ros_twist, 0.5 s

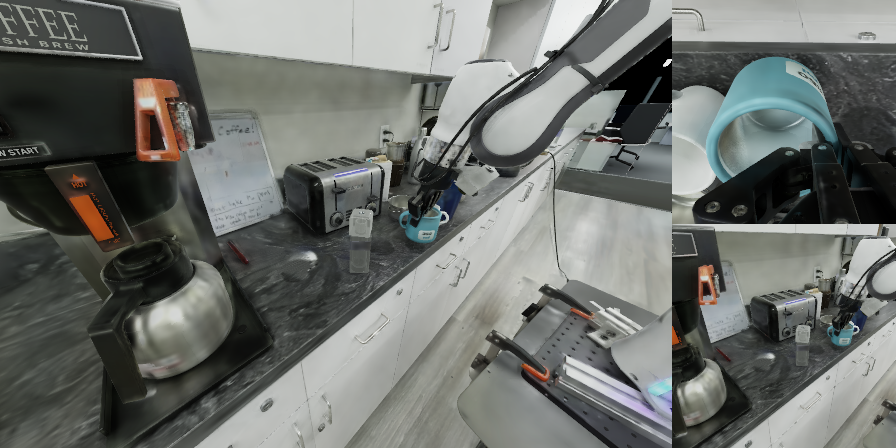R 457 140 89, 21 3 -98, -17 99 -1, 8. Camera 130 583 368, 75 -45 -49, -52 -85 -2

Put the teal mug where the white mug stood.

twist: {linear: {x: 0.000, y: 0.000, z: 0.000}, angular: {x: 0.00, y: 0.00, z: 0.00}}
gripper: {position: 0.000}
